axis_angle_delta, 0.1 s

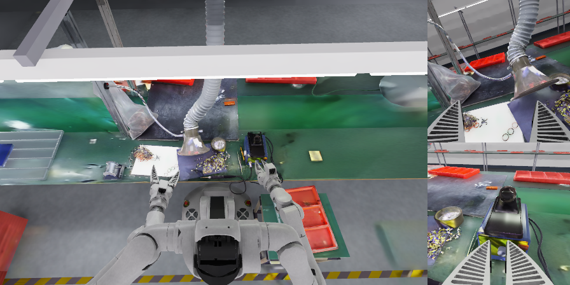R 454 -242 124, 84 15 -51, 17 -99 -1, 25. L 368 263 229, 94 1 -34, -10 -95 -30, 119. Camera -120 -1 1306, 52 1 -86, 0 -100 -2

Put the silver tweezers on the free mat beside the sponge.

right position: 0.0 6.4 0.1; rotation: -0.03 -0.59 -0.81 0.8; gripper: 2.6
